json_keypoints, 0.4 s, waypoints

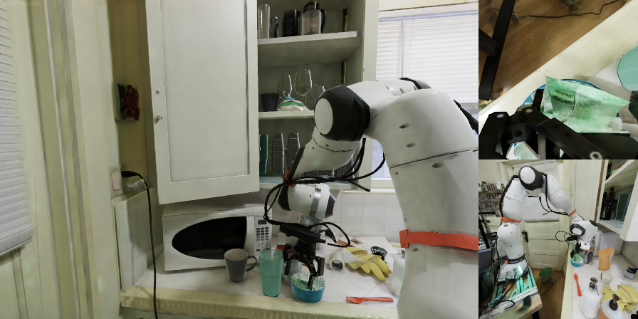R 463 -128 66, -9 39 -92, 97 24 1, 88. Camera -83 414 569, 86 -50 -10, -50 -86 -2
{"arm": {"points": [474.2, -174.6, 175.9, 410.9, -140.7, 65.6, 515.9, -114.7, 66.4]}}

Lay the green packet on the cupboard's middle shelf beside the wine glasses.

{"arm": {"points": [476.5, -176.9, 175.5, 413.3, -143.4, 64.9, 518.1, -116.5, 66.1]}}
